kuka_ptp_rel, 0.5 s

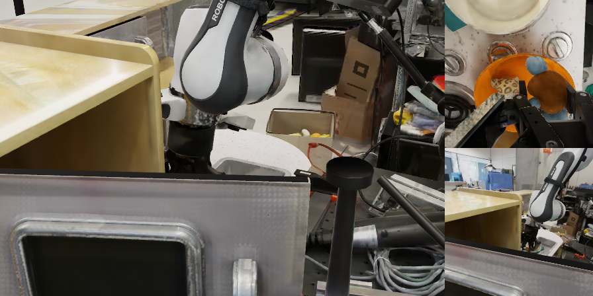R joints -24 41 16 -128 -6 170 -90, 532 -27 117, 6 15 -99, -99 9 -5, 42. Camera 90 635 626, 43 -79 -44, -88 -48 0

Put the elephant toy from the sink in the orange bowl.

PTP_REL {A1 0.18, A2 0.81, A3 0.97, A4 -0.05, A5 -1.33, A6 0.57, A7 -1.77}
GRIP(2.0)
